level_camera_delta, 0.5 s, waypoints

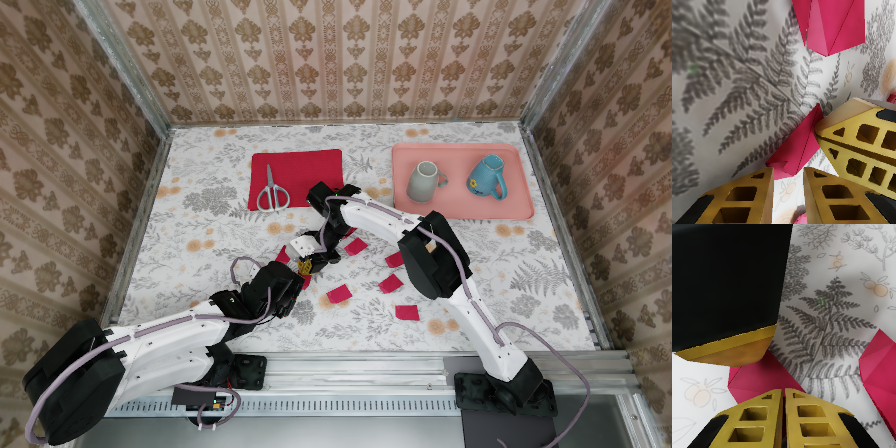R -100 835 348, -58 66 -48, -64 0 77, 0. L -115 828 304, 35 76 54, 42 -64 64, 14. Camera 851, -2 87 50, 100 2 0

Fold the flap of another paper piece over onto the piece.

R500504497500499498500 L500499502501500500501
